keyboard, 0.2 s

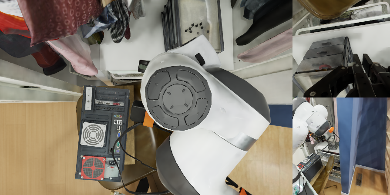R 96 555 89, 14 96 25, -98 9 18, 13. Camera 731, 8 100 2, 100 -8 0

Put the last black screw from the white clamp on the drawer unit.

> a16 f14 s13 k1 j1 x1
